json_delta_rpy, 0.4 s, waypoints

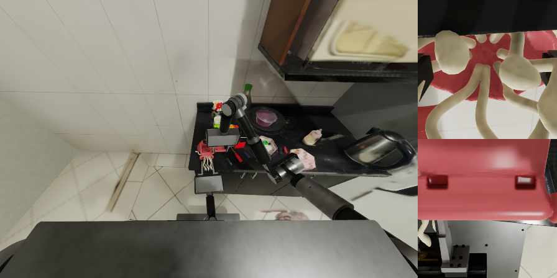R 504 -66 119, 6 1 -100, 7 -100 0, 67. L 471 7 24, 99 8 7, -8 100 0, 52. Base. Head 0 52. Camera 146 1 665, 63 -1 -78, 0 -100 0

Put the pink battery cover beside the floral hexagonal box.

{"right": {"position": {"x": -21.2, "y": -156.4, "z": -9.8}, "rotation": {"roll": -0.1, "pitch": 1.2, "yaw": -2.7}, "grip": 0.33}, "left": {"rotation": {"roll": -0.1, "pitch": 0.0, "yaw": 0.0}, "grip": 0.14}}
